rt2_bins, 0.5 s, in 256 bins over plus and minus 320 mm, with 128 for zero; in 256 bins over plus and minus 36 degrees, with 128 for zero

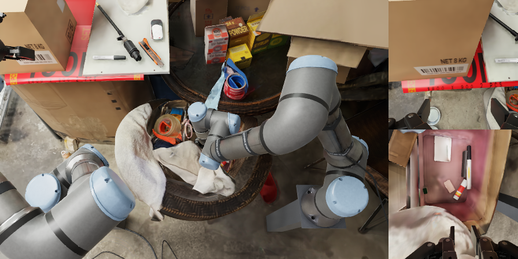R 260 -76 -96, -18 -23 -96, -24 -93 27, 28. L 373 538 438, 48 0 -88, -1 -100 -1, 88. Camera -170 -14 1137, 40 2 -92, 1 -100 -1

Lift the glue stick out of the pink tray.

0 127 123 122 122 127 116 175 128 128 128 128 128 128 0
